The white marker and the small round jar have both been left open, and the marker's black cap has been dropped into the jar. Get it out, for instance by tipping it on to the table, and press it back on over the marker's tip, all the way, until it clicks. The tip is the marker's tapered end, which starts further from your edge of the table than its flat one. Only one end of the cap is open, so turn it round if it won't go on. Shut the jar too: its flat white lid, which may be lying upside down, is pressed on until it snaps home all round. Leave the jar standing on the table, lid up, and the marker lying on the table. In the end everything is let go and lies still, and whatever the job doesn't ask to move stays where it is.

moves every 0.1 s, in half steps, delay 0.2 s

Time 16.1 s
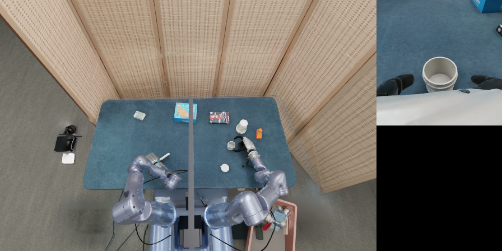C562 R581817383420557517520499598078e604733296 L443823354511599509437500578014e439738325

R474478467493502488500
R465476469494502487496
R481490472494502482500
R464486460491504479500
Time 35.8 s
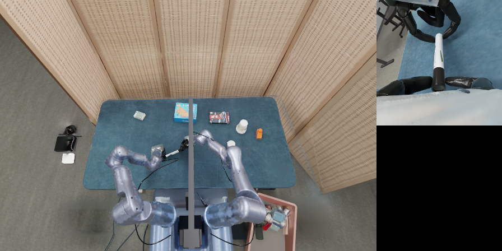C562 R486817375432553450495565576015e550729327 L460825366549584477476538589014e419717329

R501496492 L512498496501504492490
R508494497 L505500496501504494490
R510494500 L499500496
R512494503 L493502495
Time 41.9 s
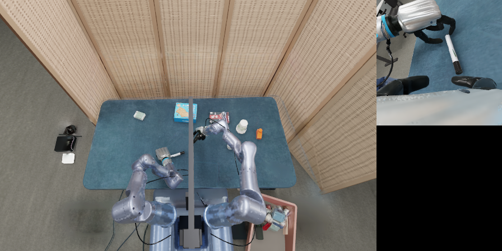C562 R504803384431552449493565576030e564721330 L462823363516599505464501593027e446734328

L511442469
L506460475
L503474488
L499486496
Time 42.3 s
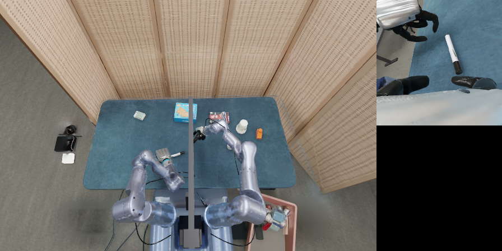C562 R504803384431552449493565576030e564721330 L464813358515599505464501593028e447730330

L500494500
L497498502
L497498502
hold
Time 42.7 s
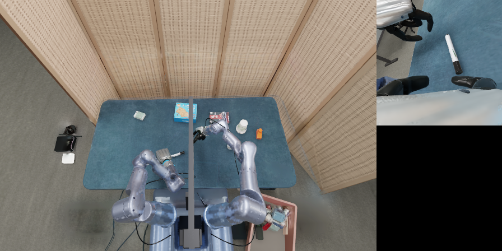C562 R504803384431552449493565576030e564721330 L464813357515599505464501593028e447729330

hold
hold
hold
hold
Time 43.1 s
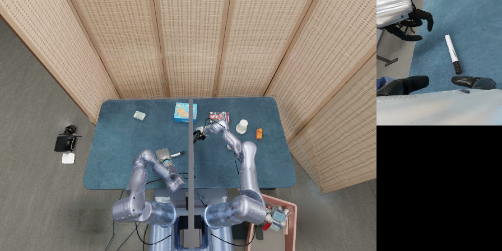C562 R504803384431552449493565576030e564721330 L464812357515599505464501593028e447729330

hold
hold
hold
hold
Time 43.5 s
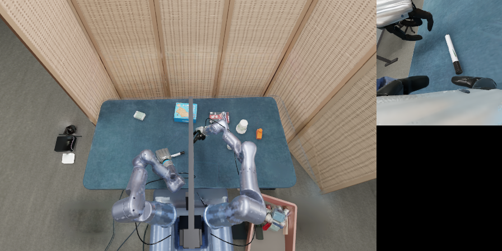C562 R504803384431552449493565576030e564721330 L464812357515599505464500593028e447729330

hold
hold
hold
hold
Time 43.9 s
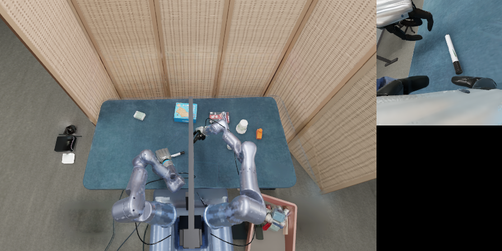C562 R504803384431552449493565576030e564721330 L464812357515599505464500593028e447729330

done
